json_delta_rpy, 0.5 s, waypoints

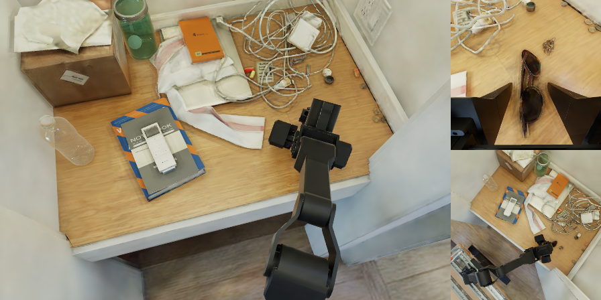R 483 -267 24, 49 -29 -82, -52 -85 -1, 61. Camera 148 7 775, 42 -7 -91, -17 -99 0

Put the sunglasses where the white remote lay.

{"arm": {"position": {"x": 0.4, "y": -0.3, "z": -12.4}, "rotation": {"roll": 0.3, "pitch": 0.0, "yaw": 0.0}, "grip": 0.72}}
